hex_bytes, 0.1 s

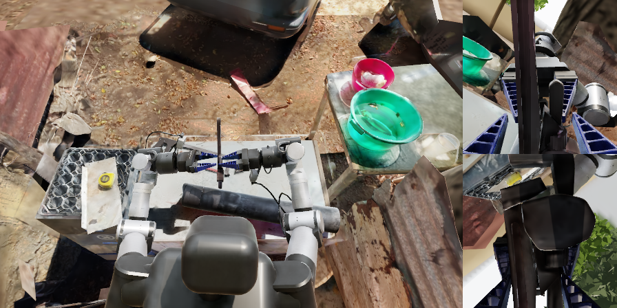R -37 899 417, -98 19 -9, -4 -57 -82, 47. L -65 892 423, 99 -14 6, -3 -58 -82, 64. Camera 1208, 0 89 45, 100 0 0

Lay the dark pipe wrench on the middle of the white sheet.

800800800800800800B078017FC81A80080080062E
